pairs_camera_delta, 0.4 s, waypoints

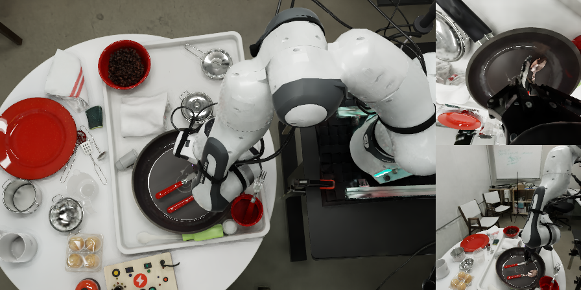R -57 80 1449, -18 33 93, 49 85 -20, 16. Camera 1497, 0 -22 -98

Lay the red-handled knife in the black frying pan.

position x=-12 y=+8 z=+23 rotation rx=-0.1 ry=-2.0 rz=-1.3 grip=-16
